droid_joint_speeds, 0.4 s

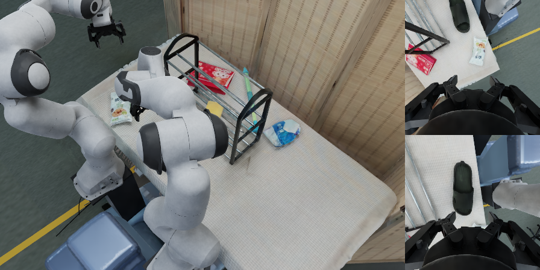R joints 7 12 54 -123 2 125 117, 239 231 203, -20 2 -98, -96 20 20, 85. L joints 2 -30 35 -134 17 108 101, 310 537 344, 0 0 -100, -88 48 0, 85. Camera -145 -490 1299, 37 38 -85, 72 -70 0

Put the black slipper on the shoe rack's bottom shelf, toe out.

[0.69, 0.49, -0.36, 0.66, -0.49, -0.51, 0.49, 0.00, 0.00, 0.00, 0.00, 0.00, 0.00, 0.00, 0.00, 0.00]
